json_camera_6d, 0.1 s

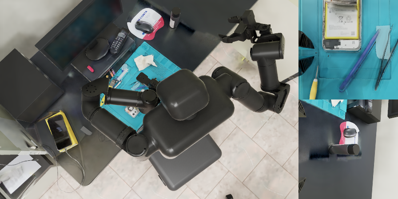R 361 -359 1296, -68 -30 66, 54 -82 19, 94. L 42 -9 1448, 0 21 98, 63 -76 16, 12. Camera 1445, 0 -20 -98
{"right": {"position": [0.361, -0.359, 1.296], "rotation": [-0.486, -0.490, -0.724, 0.545, -0.817, 0.188], "gripper": 0.094}, "left": {"position": [0.042, -0.009, 1.448], "rotation": [-0.777, -0.617, 0.127, 0.630, -0.759, 0.163], "gripper": 0.012}}

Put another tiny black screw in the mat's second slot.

{"right": {"position": [0.361, -0.359, 1.296], "rotation": [-0.486, -0.490, -0.724, 0.545, -0.817, 0.188], "gripper": 0.094}, "left": {"position": [0.043, -0.010, 1.450], "rotation": [-0.776, -0.617, 0.126, 0.630, -0.760, 0.160], "gripper": 0.013}}
